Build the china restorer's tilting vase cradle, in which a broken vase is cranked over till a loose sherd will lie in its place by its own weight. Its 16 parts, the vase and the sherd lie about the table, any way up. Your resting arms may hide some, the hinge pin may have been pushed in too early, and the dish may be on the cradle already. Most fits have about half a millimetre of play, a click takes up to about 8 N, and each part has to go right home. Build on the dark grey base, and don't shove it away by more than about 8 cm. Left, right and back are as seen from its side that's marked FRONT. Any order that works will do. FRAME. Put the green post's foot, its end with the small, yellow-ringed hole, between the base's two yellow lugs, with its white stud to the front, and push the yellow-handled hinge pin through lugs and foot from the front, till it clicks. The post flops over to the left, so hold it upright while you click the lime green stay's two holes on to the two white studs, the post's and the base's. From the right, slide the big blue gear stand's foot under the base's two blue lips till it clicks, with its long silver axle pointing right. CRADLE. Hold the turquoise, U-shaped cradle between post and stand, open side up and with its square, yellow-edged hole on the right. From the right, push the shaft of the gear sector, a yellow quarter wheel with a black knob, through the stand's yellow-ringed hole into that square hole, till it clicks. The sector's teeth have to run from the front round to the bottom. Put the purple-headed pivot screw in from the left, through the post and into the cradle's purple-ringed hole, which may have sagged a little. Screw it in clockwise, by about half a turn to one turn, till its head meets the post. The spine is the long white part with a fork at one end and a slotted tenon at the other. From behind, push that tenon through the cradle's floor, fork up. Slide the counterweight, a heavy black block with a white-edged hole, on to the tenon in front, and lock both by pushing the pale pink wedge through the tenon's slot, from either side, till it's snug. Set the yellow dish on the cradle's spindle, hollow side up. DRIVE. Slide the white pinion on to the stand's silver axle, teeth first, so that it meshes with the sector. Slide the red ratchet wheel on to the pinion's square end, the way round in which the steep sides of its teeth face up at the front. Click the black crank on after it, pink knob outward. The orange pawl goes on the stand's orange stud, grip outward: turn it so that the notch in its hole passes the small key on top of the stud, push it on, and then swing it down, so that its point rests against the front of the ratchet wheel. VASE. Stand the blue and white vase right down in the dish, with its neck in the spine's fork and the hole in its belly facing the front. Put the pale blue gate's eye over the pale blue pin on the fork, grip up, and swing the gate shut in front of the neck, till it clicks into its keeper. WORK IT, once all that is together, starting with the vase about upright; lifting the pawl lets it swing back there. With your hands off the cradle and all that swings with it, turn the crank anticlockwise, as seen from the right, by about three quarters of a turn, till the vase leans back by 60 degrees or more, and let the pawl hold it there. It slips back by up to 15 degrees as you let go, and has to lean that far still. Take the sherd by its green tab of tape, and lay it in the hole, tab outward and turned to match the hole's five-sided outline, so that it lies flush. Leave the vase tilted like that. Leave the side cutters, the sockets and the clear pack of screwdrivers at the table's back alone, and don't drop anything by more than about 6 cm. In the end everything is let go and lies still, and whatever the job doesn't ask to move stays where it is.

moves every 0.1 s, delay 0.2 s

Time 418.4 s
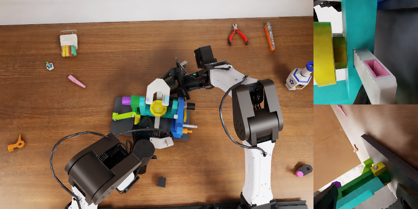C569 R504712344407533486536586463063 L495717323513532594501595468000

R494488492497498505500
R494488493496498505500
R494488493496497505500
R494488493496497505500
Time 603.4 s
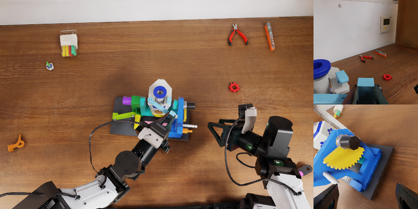C569 R547696310433544560571560536061 L514674310558496581581502442015

L502495509500487498490
L503495509500488498490
L502496510500487498490
L502496511500486498490
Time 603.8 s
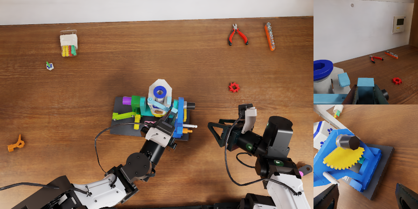C569 R547696310433544560571560536061 L515674313547496588588502453015

L502496510500487498490
L500496507500491498490
L499496505501495498490
L500496503501497498490
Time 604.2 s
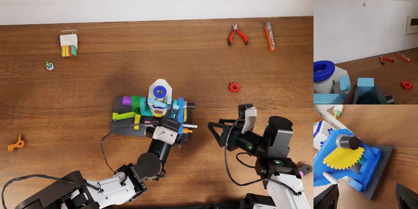C569 R547696310433544560571560536061 L516674315536496593593501464015

L501496503
L501496502
L501496503
L502496503
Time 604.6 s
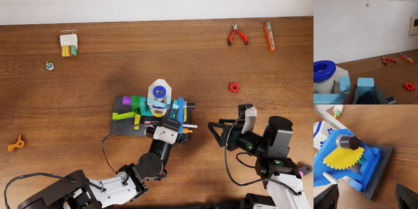C569 R547696310433544560571560536061 L516674315534496594594501466015

L502496503
L501496502
L501496502
L501496502
L501496502
L501496502
L501497502
L500499501500500500490
L500499501500500500524
L500499501500500499524
L500496501501499499516
L497496504
L496496504501497501500
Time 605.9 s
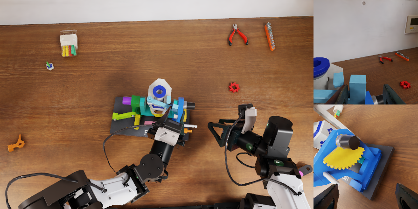C569 R547696310433544560571560536061 L517675314536497593593500464037

L496496504501497501500
L495496499502497501500
L493496496
L493498496
L491498494
L491498493
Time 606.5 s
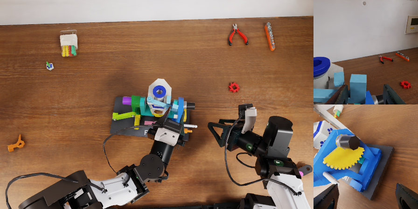C569 R547696310433544560571560536061 L517675314536497593593500464037

L492495492
L497485491503500497500
L497485490503501497500
L498483492504501497500
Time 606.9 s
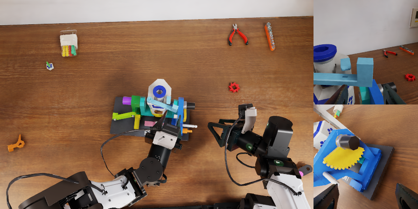C569 R547696310433544560571560536061 L514679312533501594594503467038

L500482495504501496500
L501481497504500496500
L501481497504501496500
L501481497504501496500
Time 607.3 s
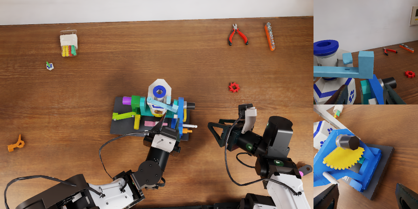C569 R547696310433544560571560536061 L513680310533502594594503467038

L501481497504501496500
L502481498504501496500
L502485499504501497500
L502490500503500498500
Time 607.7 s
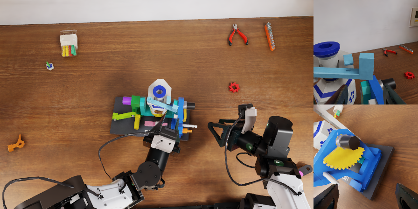C569 R547696310433544560571560536061 L513678310533500594594502467038

L502493500
L502495501
L501495501
L501496501
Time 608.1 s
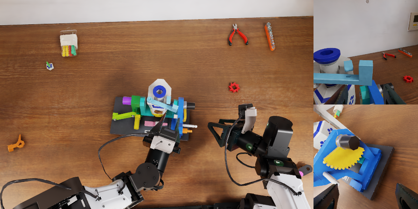C569 R547696310433544560571560536061 L513677309534498594594502466038

L501496501
L501497501
L501497501
L501498501
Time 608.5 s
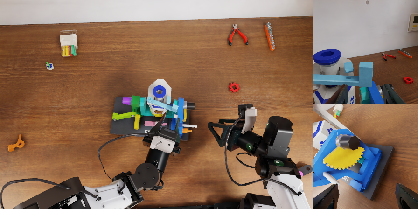C569 R547696310433544560571560536061 L513676309534497594594502466038

L501498501
hold
hold
hold
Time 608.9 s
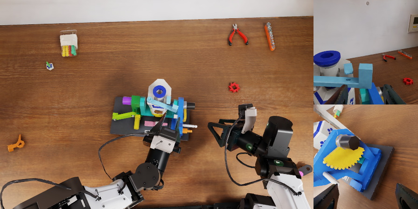C569 R547696310433544560571560536061 L514675309534497594594502466038

hold
L482488497499496502500
L465476494497492503500
L452470495498487502500
L449478498498484501500
L456494502497484504500
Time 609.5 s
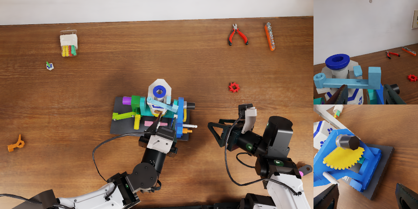C569 R547696310433544560571560536061 L508670308530500595595505470038

L456498503496483505500
L454497501496482506500
L456492501497482504500
L455492502497483503500
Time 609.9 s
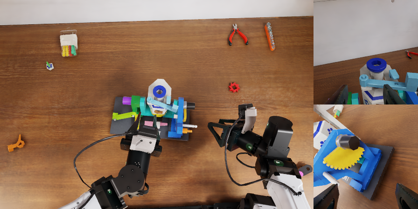C569 R547696310433544560571560536061 L495666307516505599598511484038

L453496504496484504500
L452500504495486504500
L461509510492492502500
L469519515489498501500
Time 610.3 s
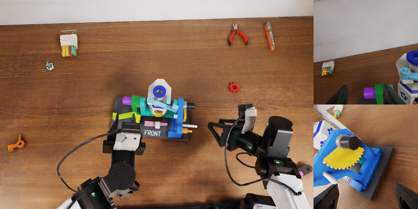C569 R547696310433544560571560536061 L480665307498511599598519500038

L480527517487503500500
L492534517485510496500
L499540516483514493500
L505538512485514493500
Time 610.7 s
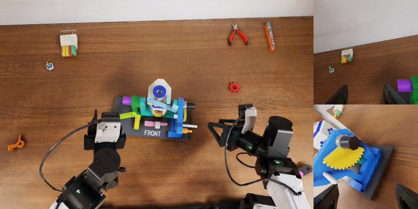C569 R547696310433544560571560536061 L465670312487521597597524508038

L508544509483517490500
L506549508481518487500
L505552505481519483500
L509553500481520480500
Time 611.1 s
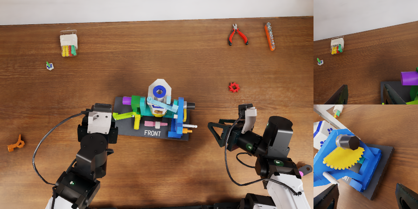C569 R547696310433544560571560536061 L461678317496534594598518498038

L511549494483521478500
L511546489484520476500
L512539485486520474500
L512534481487519473500
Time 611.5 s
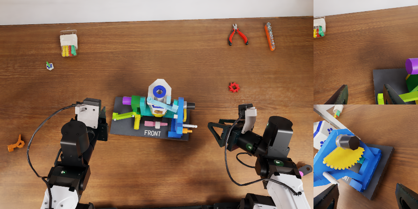C569 R547696310433544560571560536061 L458689321513546588599500486038

L513527478489518471500
L513522476491517470500
L513516474493517469500
L513511472494516469500
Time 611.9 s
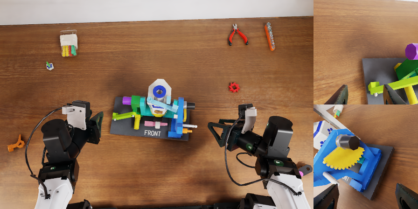C569 R547696310433544560571560536061 L455697319533548581594476475038

L515506471495516469500
L516503471495516468500
L519506477494515474500
L521508482494513481500
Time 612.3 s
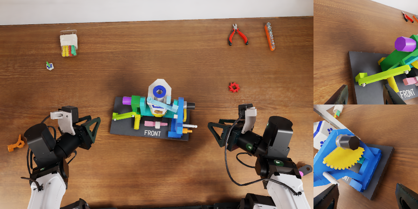C569 R547696310433544560571560536061 L454698315552540575582452468038

L520509487495510487500
L516508490495508490500
L514510491494507491500
L514510492494507492500
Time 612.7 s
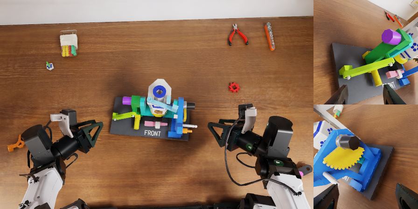C569 R547696310433544560571560536061 L457700312564534569571439464038

L513507494495507493500
L510503495497506494500
L508500496499505495500
L507499495499504496500
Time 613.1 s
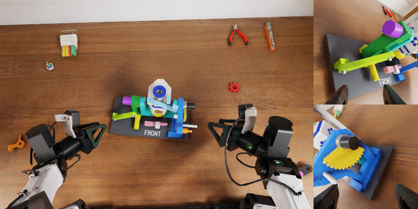C569 R547696310433544560571560536061 L459703311568534564567434464038

L506499495499504496500
L506499495499504496500
L506499496500503497500
L505499497500503497500
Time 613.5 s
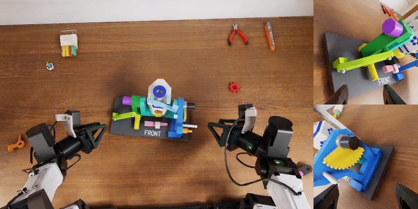C569 R547696310433544560571560536061 L459704311569534563566434464038

L504500497499502498500
L502501498
hold
hold
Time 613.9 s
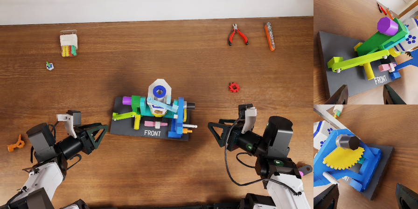C569 R547696310433544560571560536061 L461703311572533562563432463038

hold
hold
R503491497502496498500
R507482493504491495500
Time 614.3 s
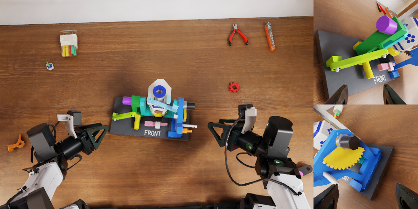C569 R547696310433544560571560536061 L461703310572533561563432462038

R499471499511484492500
R489464506519478490500
R481469508519476490500
R478475506517475491500
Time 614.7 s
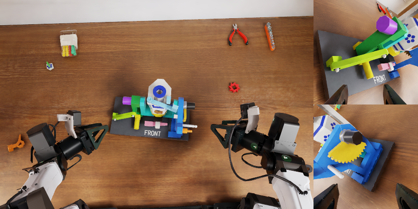C569 R549692309431548554572557541061 L461703310572533561563432462038

R476477505516475491500
R476478506516475492500
R475478506517475492500
R475480506517475493500
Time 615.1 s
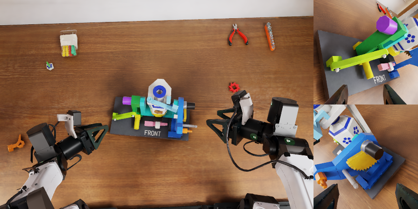C569 R543684311424548544564543563061 L461703310572533561563432462038

R473480505518475494500
R473481505517475495500
R471483504517475496500
R471484504517475496500
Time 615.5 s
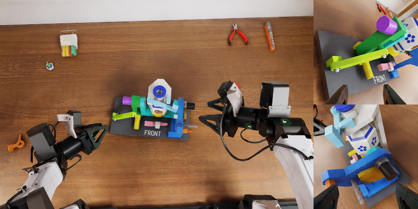C569 R536679314419550531549528582061 L461703310572533561563432462038

R469485502517476497500
R470487502516477498500
R477490500512482499500
R480495500509487500500
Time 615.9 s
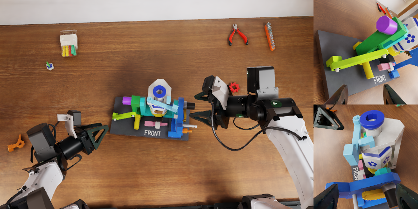C569 R527675316416551519529513595061 L461703310572533561563432462038

R482498499506491501500
R482499499504493501500
R485499501503494501500
R487499501503495501500
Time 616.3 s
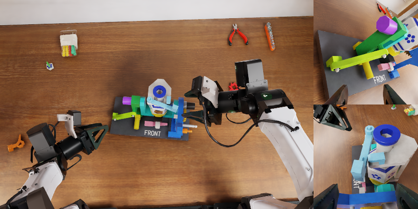C569 R521674316415551512516504599061 L461703310572533561563432462038

R487500502503496501500
R487500501503496501500
R487501501502496500500
R491502501501497500500
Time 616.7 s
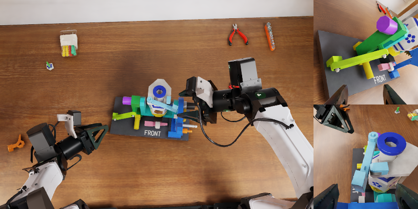C569 R518674316414550510512501599061 L461703310572533561563432463038

R494500501
R496499502
R496498501
R496498501
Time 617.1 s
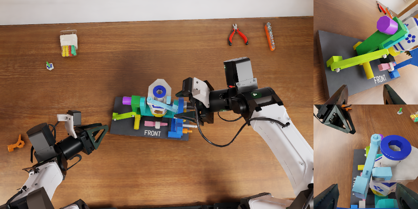C569 R516674316414550508510501599061 L461703310572533561563432463038

R496498501
R496499501
R497500501
hold
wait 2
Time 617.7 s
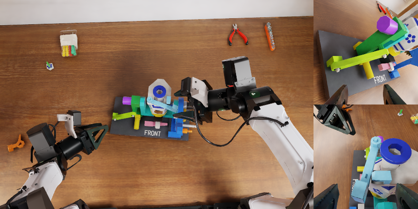C569 R515674316414550508509500600061 L461703310572533561563432463038

hold
R498501500
R495502500
R494504500
R494507499
R495509499496502499500
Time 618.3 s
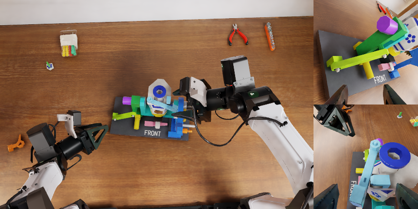C569 R514674317413549508508497600061 L461703310572533561563432463038

R495510498496502499500
R495512498495502499500
R495514497494502499500
R498515496494502498500
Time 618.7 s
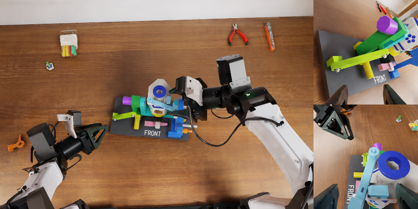C569 R511673317413548509507495600061 L461703310572533561563432463038

R501515495494502498500
R504514497494502498492
R505514500494502498492
R505514501494502498484
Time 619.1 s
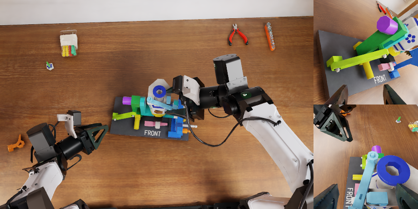C569 R510673318413548509508495600059 L461703310572533561563432463038

R505511503495502498488
R505507504496502499483
R505505505497502499488
R505503505498502499482
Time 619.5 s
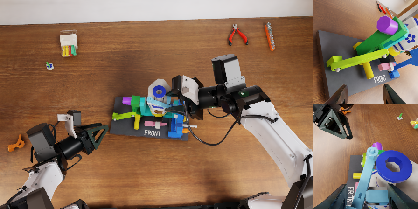C569 R509676319413549508508497600039 L461703310572533561563432463038

R505503505497501500487
R505503503497501500487
R504503501498501500489
R505503500498501500490
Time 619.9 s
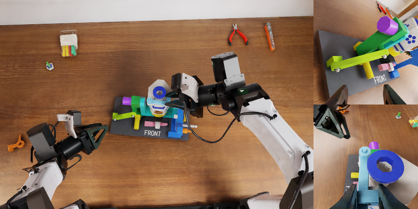C569 R509676320413549508508498600023 L461703310572533561563432463038

R505503500498501500490
R504504500
R504503500
R504503500
R504503499
R503503499
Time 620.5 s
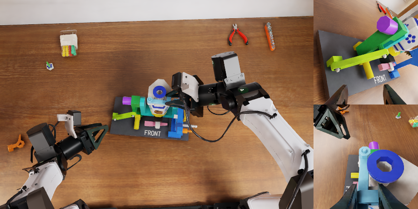C569 R510676321413549508509498600022 L461703310572533561563432463038

R502503499
R502503499
R502503499
R502503499
R502503499
R501503499
R501503499
R501503499
R501503499
R501503499
R501503499
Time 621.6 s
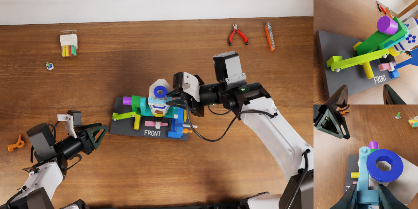C569 R510676321413549508509499600022 L461703310572533561563432463038

R501503499
R500503499
R500503499
R500502499
R500503499499500499524
R500502500499500499524
R499498501501500500514
R498496502
R499497502
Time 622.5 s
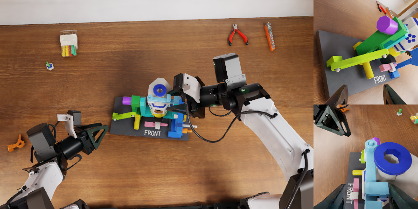C569 R511677320414550508509501600045 L461703310572533561563432463038

R499497502
R502494502
R506492501
R510489501
R513486502503499501500
R517480503505498502500
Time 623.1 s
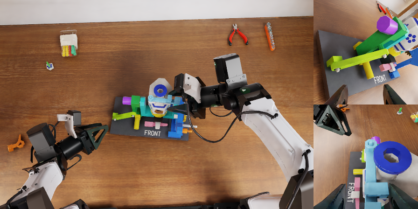C569 R512678319414550507510502599045 L461703310572533561563432463038

R521473503506498504500
R512470505509497505500
R502472504511495507500
R495474502510495507500
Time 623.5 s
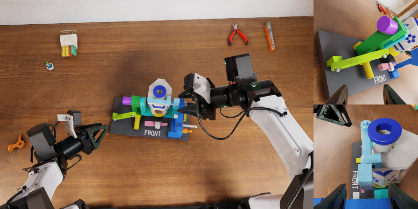C569 R520678319416554507513508599045 L461703310572533561563432463038

R494476500508495507500
R495476501507496506500
R495476501507496506500
R496479500506497505500
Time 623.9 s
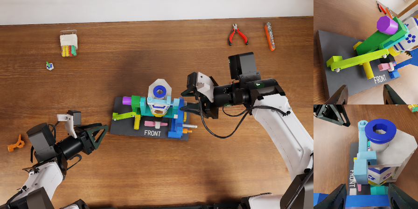C569 R520677320416553508512505599045 L461703310572533561563432463038

R497486499504498504500
R498493499
hold
hold
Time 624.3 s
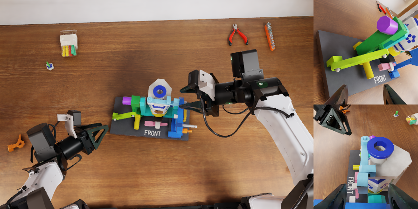C569 R519672320413549508509500600045 L461703310572533561563432463038

hold
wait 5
R498480495499498500500
R495459489498496501500
R487444485498493503500
